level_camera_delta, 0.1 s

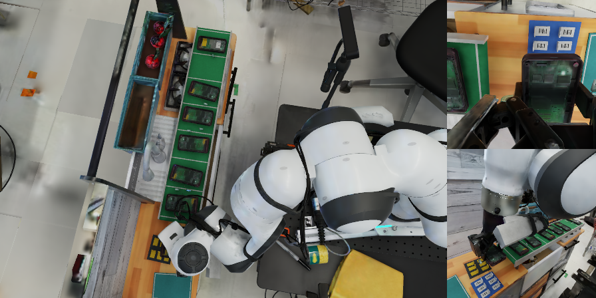R -128 1158 -32, -17 99 2, -9 1 -100, 59. Camera 1291, 0 97 25, 100 0 0

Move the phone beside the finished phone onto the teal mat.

R476536430499498501460
